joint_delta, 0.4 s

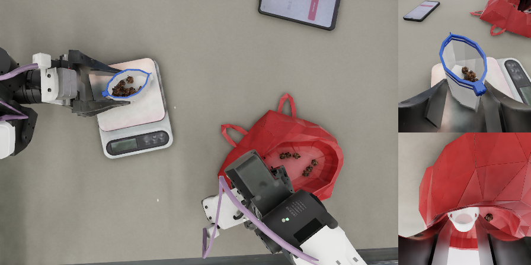R joints 36 90 48 -49 8 -74, 219 -211 30, 5 -11 -99, 94 35 1, 34. L joints -8 129 57 60 79 12, 396 86 57, 6 -100 -3, -100 -6 0, 49. Camera 302 0 706, 2 -9 -100, 2 -100 9

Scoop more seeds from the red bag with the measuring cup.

R510509529483457522490 L500500500500500500495
